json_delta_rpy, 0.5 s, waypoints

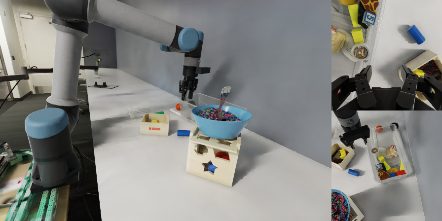R 583 49 165, -1 6 -100, -91 -40 -2, 54. Camera 124 -618 355, 43 85 -32, 90 -44 5

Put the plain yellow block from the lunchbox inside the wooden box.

{"arm": {"position": {"x": 115.4, "y": -22.2, "z": -31.8}, "rotation": {"roll": 1.0, "pitch": 2.5, "yaw": 8.4}, "grip": 0.64}}
